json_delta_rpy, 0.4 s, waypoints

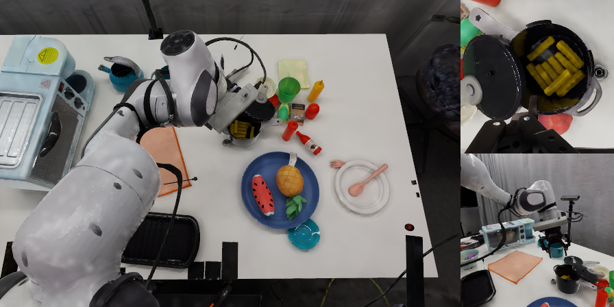R 705 -162 151, 2 -28 -96, -64 73 -22, 70. Camera 345 -165 882, 32 0 -95, 0 -100 0

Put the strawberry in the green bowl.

{"arm": {"position": {"x": 55.5, "y": 46.7, "z": -13.8}, "rotation": {"roll": -7.1, "pitch": 1.6, "yaw": 1.2}}}
